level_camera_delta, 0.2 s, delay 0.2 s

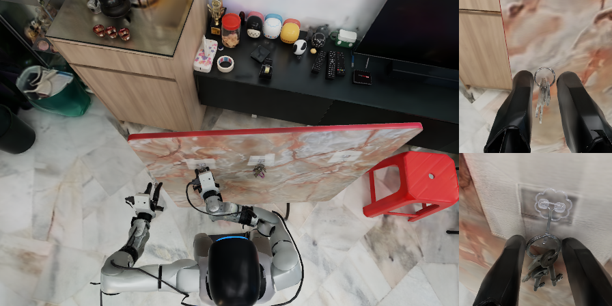R -99 999 291, -30 40 87, 95 0 32, 27. L -271 982 237, 10 29 95, 100 -1 -10, 17. Camera 1440, 0 94 35, 100 0 0

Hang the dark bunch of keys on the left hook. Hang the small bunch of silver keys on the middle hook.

R501500501501501500510 L500500500500500500484
